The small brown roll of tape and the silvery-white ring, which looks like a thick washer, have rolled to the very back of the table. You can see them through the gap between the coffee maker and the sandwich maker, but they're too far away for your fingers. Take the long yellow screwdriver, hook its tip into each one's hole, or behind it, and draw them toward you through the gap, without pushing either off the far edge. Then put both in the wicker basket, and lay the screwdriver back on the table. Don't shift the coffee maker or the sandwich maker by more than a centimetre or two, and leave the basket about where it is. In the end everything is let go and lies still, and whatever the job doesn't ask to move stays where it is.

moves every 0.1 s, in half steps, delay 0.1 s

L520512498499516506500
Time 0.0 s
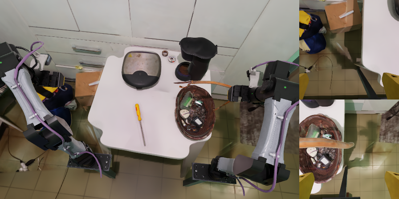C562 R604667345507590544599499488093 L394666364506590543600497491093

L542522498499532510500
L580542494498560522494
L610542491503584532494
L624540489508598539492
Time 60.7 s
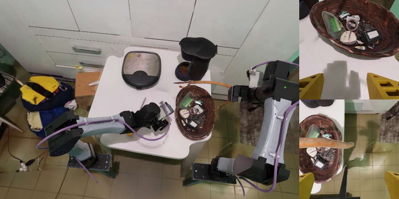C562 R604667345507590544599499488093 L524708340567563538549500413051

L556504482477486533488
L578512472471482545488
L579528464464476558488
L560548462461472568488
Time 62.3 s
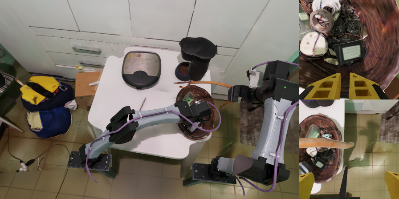C562 R604667345507590544599499488093 L557719336531593521564497423008

L489530489500498516500
L489530489500498516500
L487528489499498514500
L485522493501498512500
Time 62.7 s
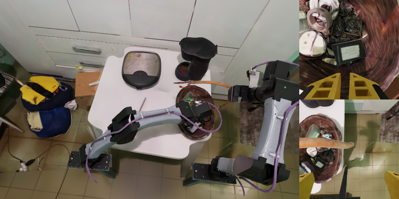C562 R604667345507590544599499488093 L557721335528594521564498423008

L488510499501498506500
L494504503
L496502502
L498502502
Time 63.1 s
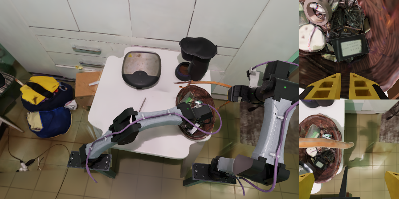C562 R604667345507590544599499488093 L556722334525595521565500424008

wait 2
L498508502
L498514500
L498516500
L500520500
L506518501
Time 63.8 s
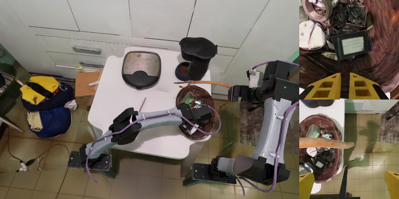C562 R604667345507590544599499488093 L555724334523595521565501424008

L508516501
L510516501
L512516501
L512514501501500494500
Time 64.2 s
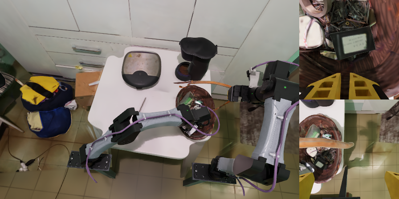C562 R604667345507590544599499488093 L554727334522595520565502424008

L514514501501500494500
L512518501501500494500
L512520499
L510524499
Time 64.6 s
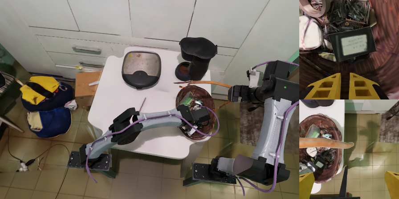C562 R604667345507590544599499488093 L554728334522595521565501424008

L514522501
L514522501
L518518502503500494500
L523514506503500494500
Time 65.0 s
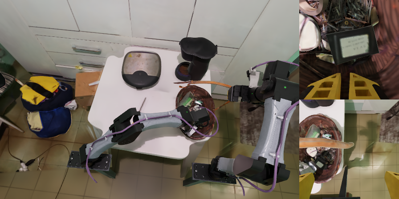C562 R604667345507590544599499488093 L554730334522595521565501424008

L523510506503500494500
L527506507503502492500
L529502509503502492500
L531500509503502492500
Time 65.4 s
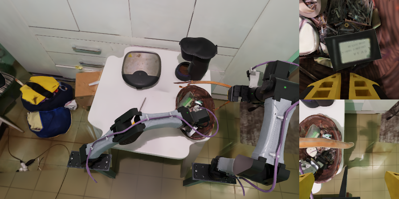C562 R604667345507590544599499488093 L556732335523595522565502424008

L533496511503502492500
L534492515505502489500
L532488515505502489500
L530488515505502489500
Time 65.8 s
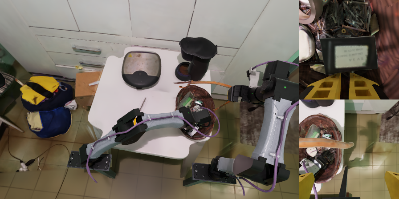C562 R604667345507590544599499488093 L558734336524595522565502424008

L532488517505502489500
L532490517505502489500
L534490517507502489500
L532490517507502491500
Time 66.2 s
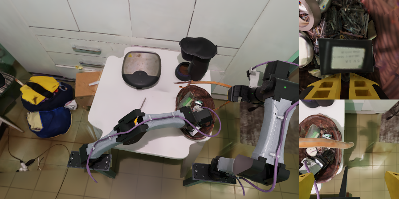C562 R604667345507590544599499488093 L560734336525594523565501424008

L530488517507502491500
L526488515505502491500
L519488510503502494500
L517490508503504494500
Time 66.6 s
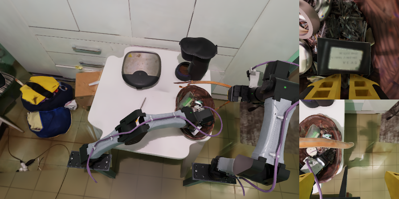C562 R604667345507590544599499488093 L562734337526593524566501424008

L515490509503504494500
L513492507504504496500
L513492507504504496500
L513492507504502496500
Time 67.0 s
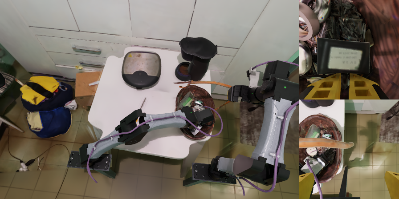C562 R604667345507590544599499488093 L563734338527593525565501424008

L511492507
L509494505
L506496503
L506498503
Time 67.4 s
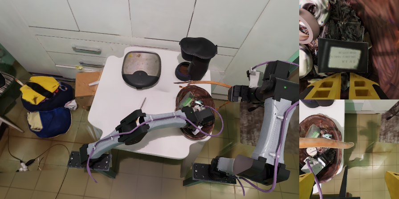C562 R604667345507590544599499488093 L564733338528593525564501424008

L504498504
hold
hold
hold
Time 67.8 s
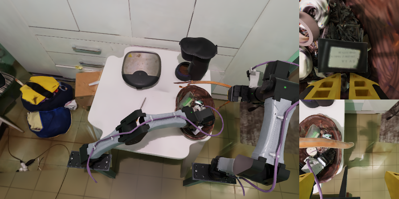C562 R604667345507590544599499488093 L564733338529592526564501424008

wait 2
L494492497
L489484491
L489444491501500490500
L487406489502500482500
L471364487505502473515
L463324488508504463515
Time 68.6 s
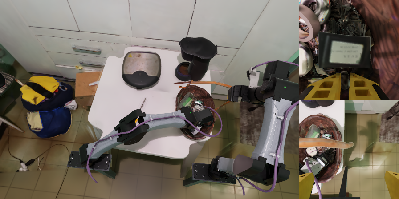C562 R604667345507590544599499488093 L562732338529592526564501424011

L420340484512512463532
L386378484515518468525
L355424481516524478537
L355442483516526480525
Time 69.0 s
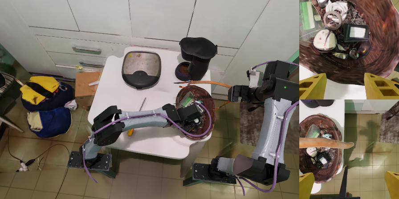C562 R604667345507590544599499488093 L546714335540587530561499421052

L391450481514526480523
L426450482510524481511
L472458485506518481505
L490474483501514488500
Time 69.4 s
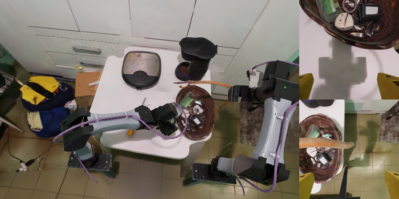C562 R604667345507590544599499488093 L527709335546582533555503416080

L496484484499510490500
L496486482497508492500
L494488483495508492500
L494486483495506492500
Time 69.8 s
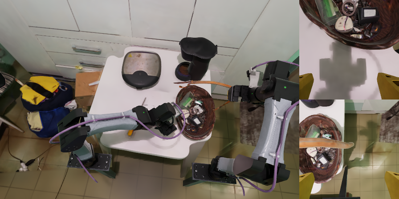C562 R604667345507590544599499488093 L527708335548581533553504415080

L494486484495506492500
L497486490497504494500
L500492496
hold
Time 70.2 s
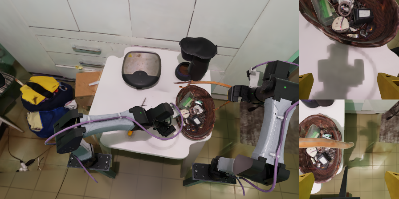C562 R604667345507590544599499488093 L526706333552580531550501414080

hold
L498504502
hold
hold
